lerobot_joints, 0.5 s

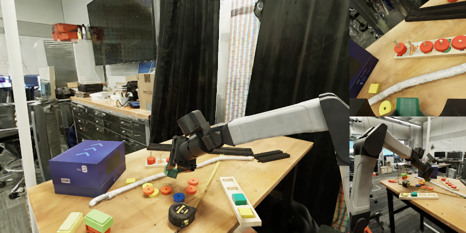R joints 12 105 83 -13 17 42, 513 86 64, 83 -12 -55, -40 -81 -43, 33. Camera 67 476 393, 72 -66 -23, -68 -73 -2
{"j1.pos": 11.8, "j2.pos": 104.7, "j3.pos": 83.4, "j4.pos": -13.4, "j5.pos": 16.5, "j6.pos": 41.8, "grip.pos": 45}

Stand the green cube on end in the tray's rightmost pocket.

{"j1.pos": 3.4, "j2.pos": 100.0, "j3.pos": 87.2, "j4.pos": -34.9, "j5.pos": 3.4, "j6.pos": 59.5, "grip.pos": 27}
